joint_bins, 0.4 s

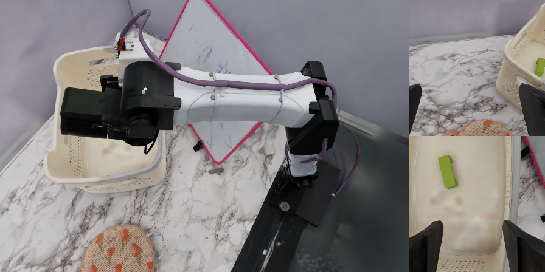R joints 33 108 115 -77 48 76, 395 -180 267, 58 -51 -64, -74 -65 -16, 58. L joints -28 52 59 -10 -10 -7, 311 184 381, 96 -28 -6, -27 -96 11, 92. Camera 136 -8 754, 19 -35 -92, -87 -49 1

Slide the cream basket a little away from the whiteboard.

130 123 115 121 128 144 165 128 128 128 128 128 128 255
